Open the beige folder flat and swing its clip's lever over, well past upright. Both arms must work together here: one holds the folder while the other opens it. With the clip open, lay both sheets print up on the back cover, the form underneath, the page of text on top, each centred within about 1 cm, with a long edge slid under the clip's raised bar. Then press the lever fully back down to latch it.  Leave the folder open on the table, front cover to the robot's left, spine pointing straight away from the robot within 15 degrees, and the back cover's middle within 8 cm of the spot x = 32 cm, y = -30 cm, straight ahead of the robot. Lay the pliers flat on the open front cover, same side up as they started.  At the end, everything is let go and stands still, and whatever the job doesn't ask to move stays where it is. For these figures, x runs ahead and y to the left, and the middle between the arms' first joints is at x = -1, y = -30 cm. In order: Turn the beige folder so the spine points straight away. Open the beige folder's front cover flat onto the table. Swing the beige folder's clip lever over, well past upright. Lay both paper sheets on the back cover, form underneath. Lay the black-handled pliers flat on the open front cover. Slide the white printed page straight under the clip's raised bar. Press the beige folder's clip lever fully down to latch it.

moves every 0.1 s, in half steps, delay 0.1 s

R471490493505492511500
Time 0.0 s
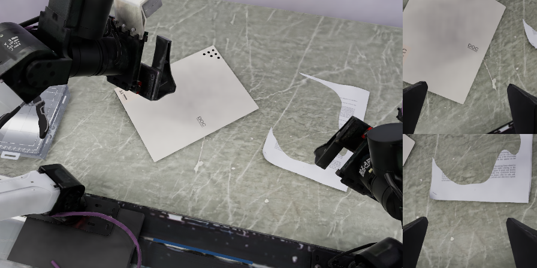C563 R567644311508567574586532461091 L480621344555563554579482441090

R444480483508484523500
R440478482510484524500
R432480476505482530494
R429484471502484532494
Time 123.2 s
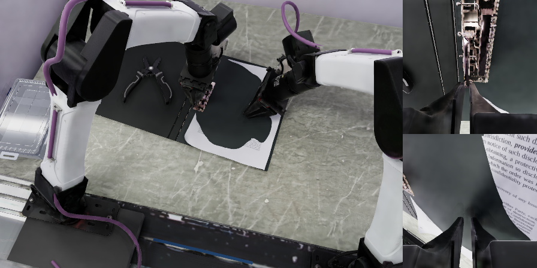C563 R530678358449583521577555468011 L498675365503599511594501465006

R501504496 L500514498
R501504496 L500512498
R501504496 L500512498
R501504496 L500512498
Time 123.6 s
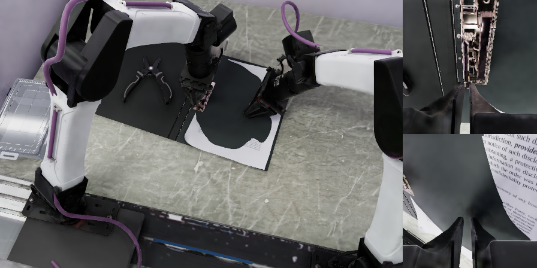C563 R530678358449583521577555468011 L498675366503599511594501465006

R501504496 L500512498
R501504496 L499510496
R501504496 L500508498
R501504496 L501504498
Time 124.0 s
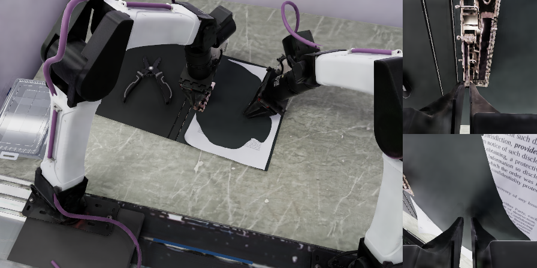C563 R530678358449583521577555468011 L498676365503599511594501465006

R501504496
R501504496
R501504496
R501504496
R501504496
R501504496
R501504496
R501504496
R501482496 L498474500
R501460496 L498450500
R501440496 L498426500500500500520
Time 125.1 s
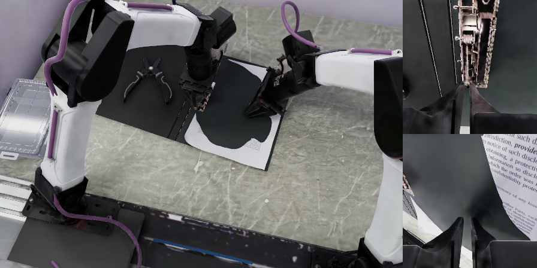C563 R530678358449584521577555468011 L498676365503599510594501466006

R501418498 L503404503501500498520
R522404490502502500515 L493400506503500497524
R544392493511502501515 L481400505503500497510
R560378501520502505526 L468402504503500497516
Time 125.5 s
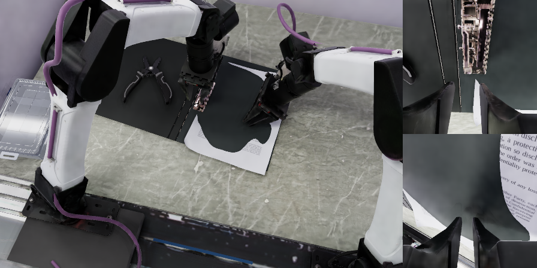C563 R530676350451587510579549463025 L498669365502600509594502466035

R572380498524502504516 L463402509505500497510
R579390495522502505525 L460404514505500495516
R575400485520500505515 L457406517505502495510
R552418493518498506510 L467422515505502495507
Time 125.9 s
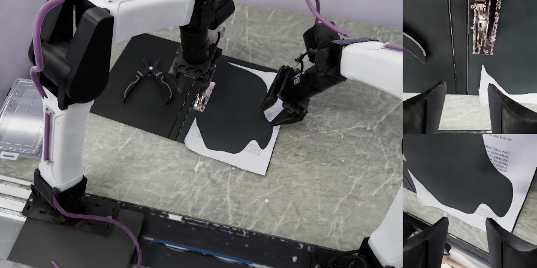C563 R541665346452587513578549462054 L494661365501600509594502467053

R530434505518498506500 L478438510505504495500
R512446516520496507500 L487450505505504495500
R507452521520498507500 L491456504505504495500
R506452525520498507500 L493456506507504494500
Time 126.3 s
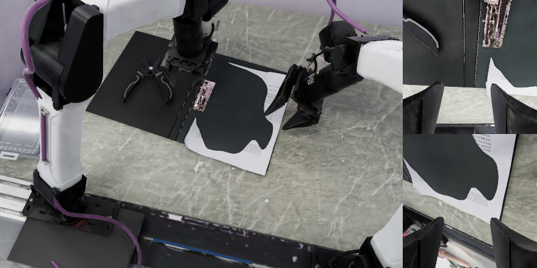C563 R543663344452587512579549463054 L492659366501600508594502467053

R507450527520500507500 L494456508507504494500
R507452527520500505500 L496458509507502494500
R506460525517502504500 L498470509505502495500
R501474520513500503500 L499488504
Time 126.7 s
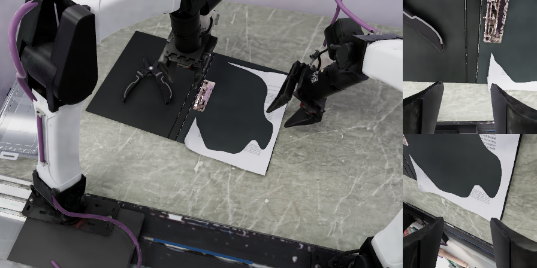C563 R544658345450585517578553465054 L492652367504599512594501466053

R499488519507500502500 L498504499
R498496517 L499510496
R500498515 L501510498
R500506508 L500510500
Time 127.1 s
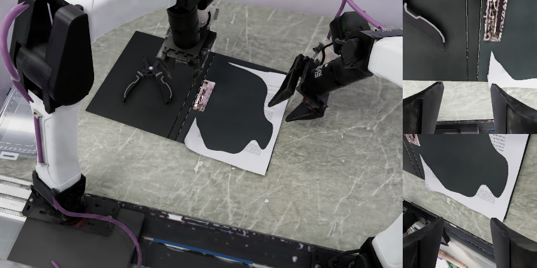C563 R544655347449584520577555468054 L491652367504599512594500465053

R500510502 L500510500
R500510500 L500510500
R500512500 L500510500
R501510498 L500510500
R501510498 L500510500
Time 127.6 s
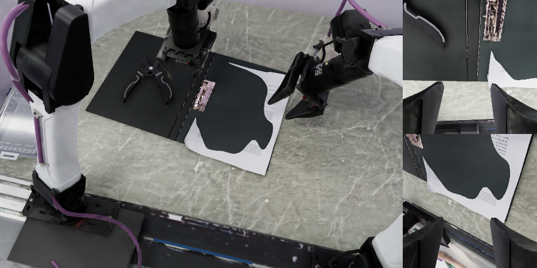C563 R544656347449584520577555468054 L491652367504599512594500465053

R500506498 L500510500
L500508500
L500508500
L500504500
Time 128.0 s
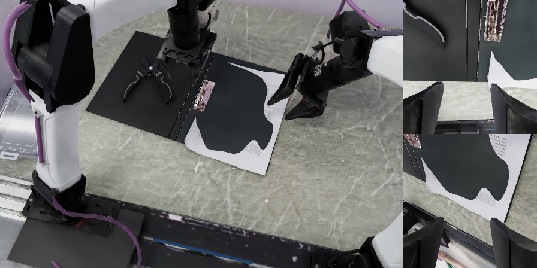C563 R544656347449584519577555468054 L491653367503599511594501465053

hold
hold
hold
R480508509495500487500 L489512482502498500490
R458516523489498474500 L478524462502498500490
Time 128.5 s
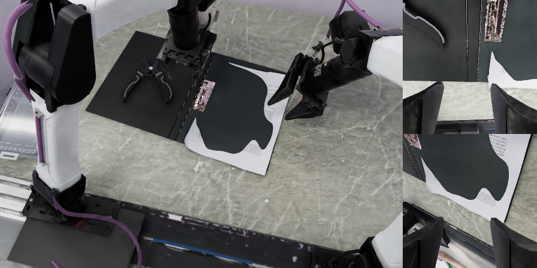C563 R544657347449584519577555467054 L491654366503599511594501465051

R443524535486498462500 L468532446504498499481
R432528532482498455500 L473516449511500493488
R442536523479504450500 L486508462517498487481
R455540518477508448500 L492512469519498487488
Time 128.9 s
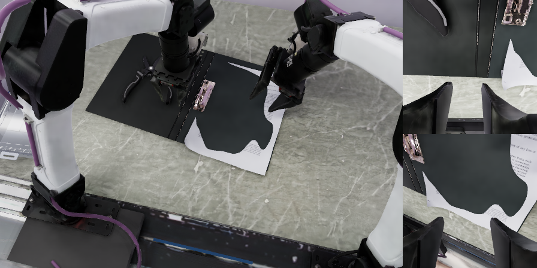C563 R532660355462591514587541471054 L483663356500600506594503465030

R467550515476508446500 L495528472518498489481
R475554506476508446500 L500538475514500490488
R494542493479508456500 L508524490515500492492
R508540483481508457500 L513520503514500490488
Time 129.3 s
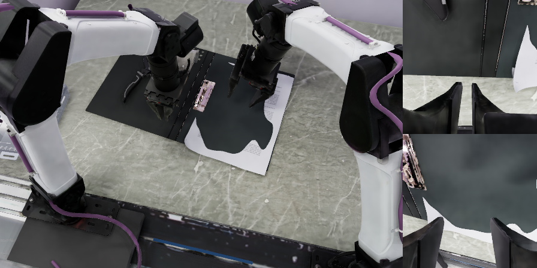C563 R523669361480598507593521468054 L479671349501600507594502465011

R517534479482506461500 L517516510516500490489
R513530484487504464500 L514520507515498492495
R511530487488504468500 L511514503513498495500
R511526479489502474500 L514510507513498495500
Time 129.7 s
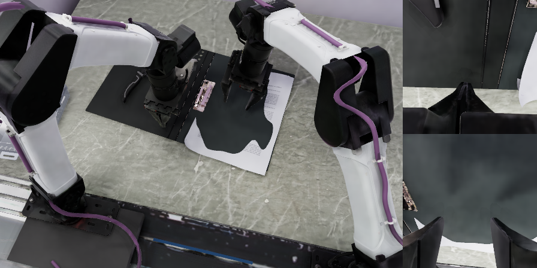C563 R523675362492600502594508466054 L479676349503599510594501465000

R513516478491502480500 L517508508511500495500
R516510482494504485500 L515508509509500496500
R515504486497504486500 L512504507507500496500
R513508486497504488500 L509508504506500499500
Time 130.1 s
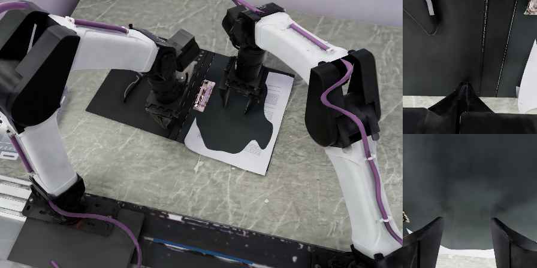C563 R523677361496600499594504466054 L480677350505599513594500465000

R513512486497502488500 L507510502
R513516486497502488500 L506514500
R514518482495502489500 L504516499
R514518482495502489500 L504514499
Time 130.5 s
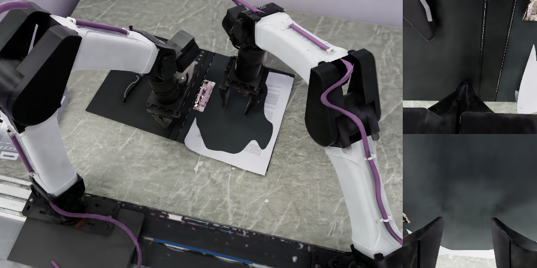C563 R523678361496600500594504466054 L480678350506599513594499465000

R514516482495502489500 L504512499
R513512484497502488500 L504512499
R513510484497502488500 L504512499
R513510484497502488500 L504512499
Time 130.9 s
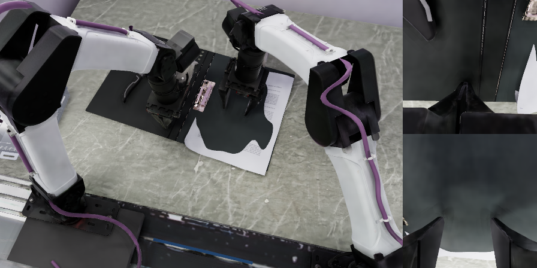C563 R523679361496600499594504466054 L480678350506599513594499465000

R513508484495502489500 L504512499
R511506485496502491500 L504512499
R511506485496502491500 L504512499
R510506489496500493500 L504512499
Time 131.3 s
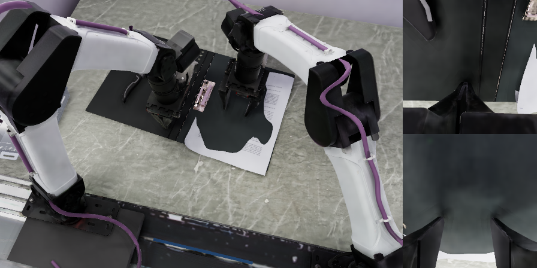C563 R524679360498600500594502465054 L480678350506599513594499465000

R508504490497500495500 L504512499
R508504490495500495500 L504512499
R508504490 L504512499
R508504490 L504512499
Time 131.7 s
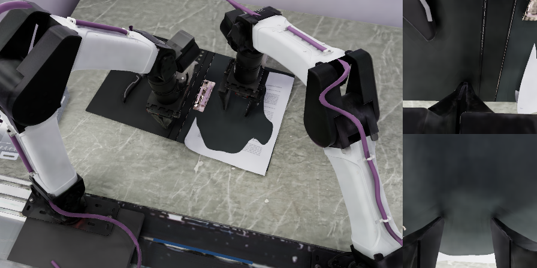C563 R524679360499600500594501465054 L480678350506599513594499465000

R507502494 L504512499
R506502499 L504512499
R505502505 L504512499
R501502514 L504512499
R499502521 L504512499
R498502525 L504512499
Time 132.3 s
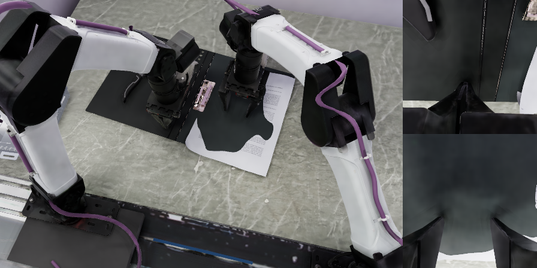C563 R524679360502600497594497465054 L480678350506599513594499465000

R495500530 L504512499
R494500534507498502500 L504512499
R492500533507498504500 L504512499
R495500530509498504500 L504512499
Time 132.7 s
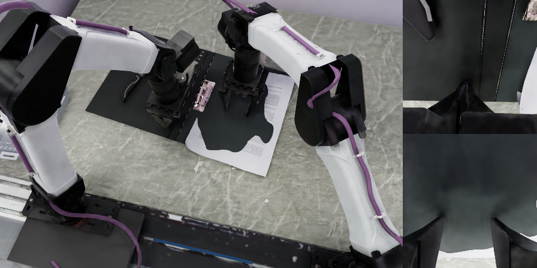C563 R524679360503600493594494465054 L480678350506599513594499465000

R493500531510498506500 L504512499
R493500531512498505500 L504512499
R494502533512498505500 L504512499
R494502533512498505500 L504512499
R493500531512498505500 L504512499
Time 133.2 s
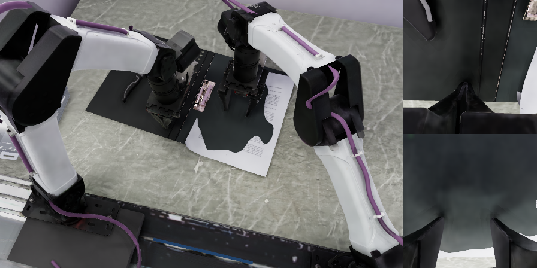C563 R524679360503600493594495466054 L480678350506599513594499465000

R494502526510500506500 L504512499
R496502524509500504500 L504512499
R497500521507502504500 L504512499
R496500517507502504500 L504512499
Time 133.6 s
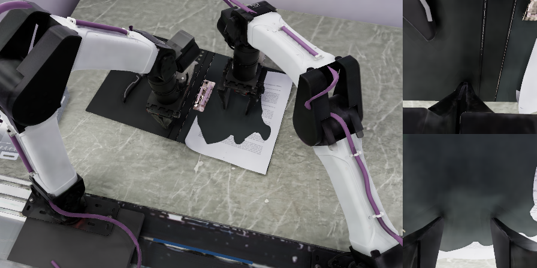C563 R523679362502600496594497466054 L480678350506599513594499465000

R499502511 L504512499
L504512499
L504512499
L504512499
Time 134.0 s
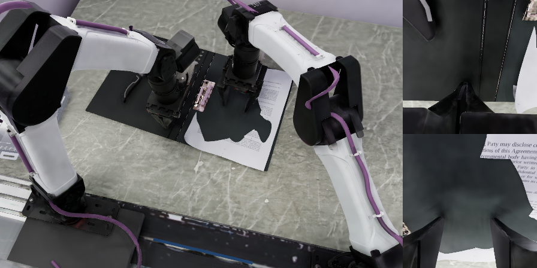C563 R523679364501600498594498466054 L480678350506599513594499465000

L504512499
L504512499
R502500500 L504512499
R502500500502500500500 L504512499
R502500501504500499500 L504512499
R503500503 L504512499
R503500505505500497500 L504512499
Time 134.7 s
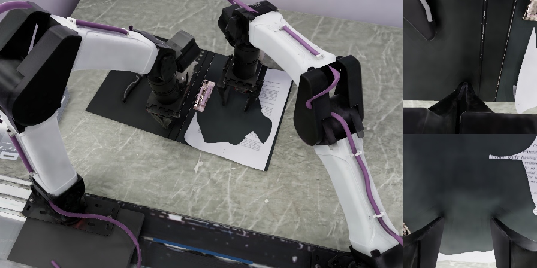C563 R523679364501600498594499466054 L480678350506599513594499465000

R504500507507500496500 L504512499
R504500507507500496500 L504512499
R504500507507500496500 L504512499
R504498507505500497500 L504512499
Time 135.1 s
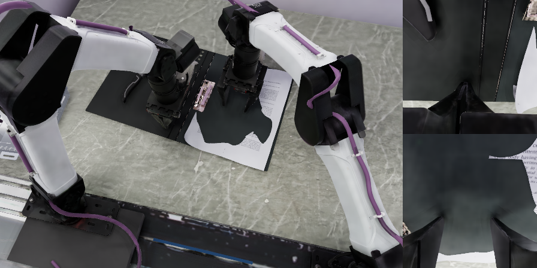C563 R523679364501600499594499466054 L480678350506599513594499465000

R504496509505500497500 L504512499
R504496509505500497500 L504512499
R504494509505500497500 L504512499
R504492509505500497500 L504512499
R504490509505500497500 L504512499
R504486509505500497500 L504512499
R504484509505500497500 L504512499
R504480509505500497500 L504512499
R504476509505500497500 L504512499
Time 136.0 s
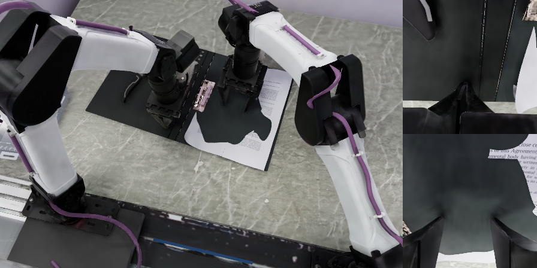C563 R523679364501600500594499466054 L480678350506599513594499465000

R503476505 L504512499
R503478497 L504512499
R502482485 L504512499
R501482481493500498500 L504512499
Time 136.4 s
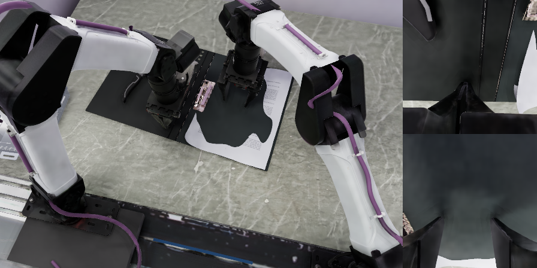C563 R524679368502600505594500465054 L480678350506599513594499465000

R501482479493500498500 L504512499
R501482479491500498500 L504512499
R500482477491500498500 L504512499
R501484479491500498500 L504512499
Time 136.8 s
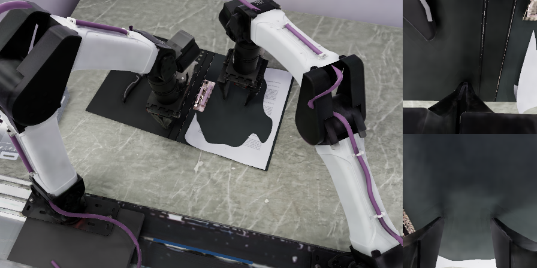C563 R523677369501600506594501465054 L480678350506599513594499465000

R502494475491500498500 L504512499
R501496479491500498500 L504512499
R499498488 L504512499
R500498492 L504512499
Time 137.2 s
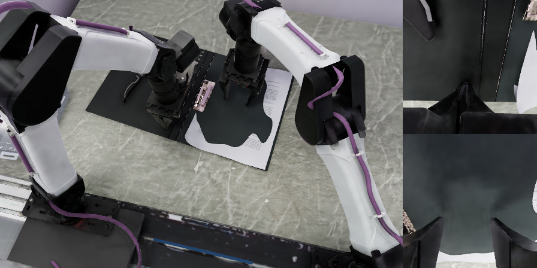C563 R525677366503600502594498465054 L480678350506599513594499465000

L504512499
R495498503 L504512499
R495500503 L504512499
R495500503 L504512499
R497500503 L504512499
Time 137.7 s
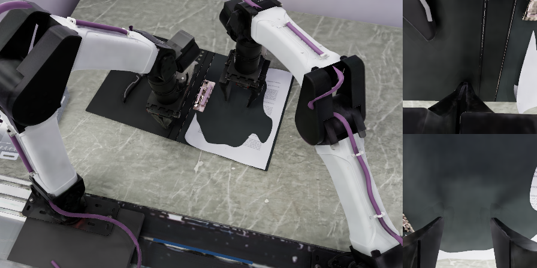C563 R525676365503600502594498465054 L480678350506599513594499465000

R497500503 L504512499
L504512499
L504512499
L504512499
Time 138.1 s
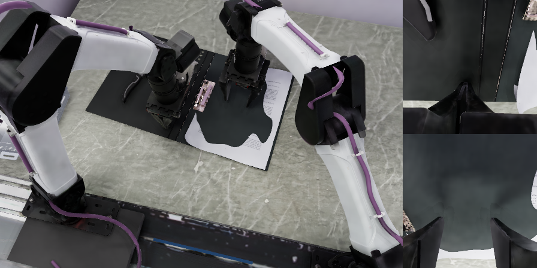C563 R524676366502600502594498465054 L480678350506599513594499465000

L504512499
L504512499
R500490500 L504508499
R500478500 L504504499
R511452493501500504500 L504500499
R523432484500498508500 L504496499
R527432477498498509500 L504496499
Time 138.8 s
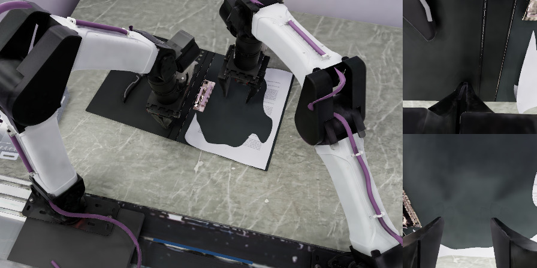C563 R524674366501600503594500465054 L480678350506599513594499465000

R546414468501498512500 L504484499
R562402468508498516500 L504472499
R562412468508496516500 L504468499
R564420474513496519500 L504444499502500501518
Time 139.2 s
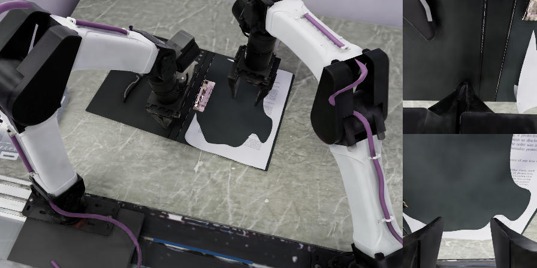C563 R532665359497600498593502463054 L480678349505599512594500465000

R562434476516494521500 L509420502504500499518
R556456469510492516500 L510412506508500498516
R562458466511492518500 L500408494508500498520
R559458473513490517500 L488416478506500499519
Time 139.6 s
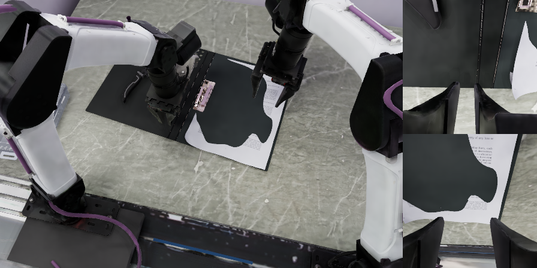C563 R541659355490599501592510461054 L481670350506599513594499465022

R560462466513490517500 L482424468502500501513
R542466479512490514500 L487440474
R532470482513490511500 L490448478502500501518
R527476483511490510500 L493452481502500501518
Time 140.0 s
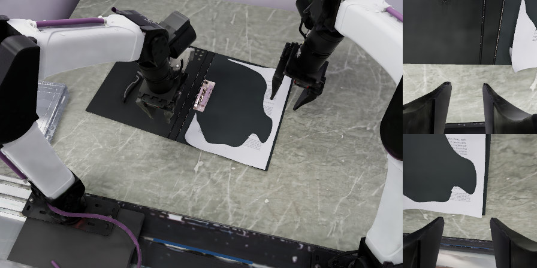C563 R549655352484599504591516462054 L478663346505599512594500465040

R527482477509492510500 L494452483504500499514
R530480478508494508500 L497450486506500499500
R527478483510494508500 L499452490507500496500
R521478484510492508500 L500456492508500498500
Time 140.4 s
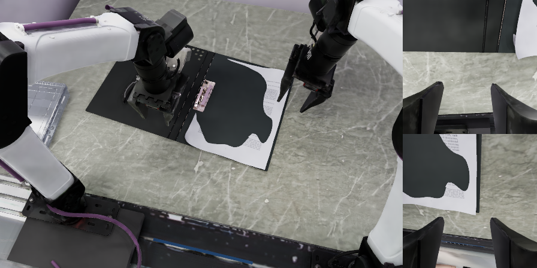C563 R553655349481598504591519462054 L476660344504599512594500465054

R518480483508492506500 L502460491506500499500
R520482483508492506500 L502460491506498499500
R520484483508494506500 L502460493506498499500
R516484483508494506500 L503464495508498498500
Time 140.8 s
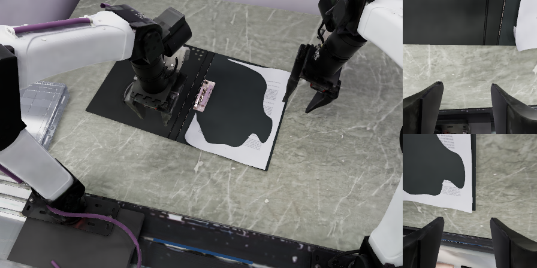C563 R555654348479598504591521463054 L475658343504599511594500465054

R509484487507494504500 L503466497508500498500
R506484490507494504500 L504470499508500498500
R502486491507494502500 L504472501508500498500
R504486491507494502500 L504474501508500498500
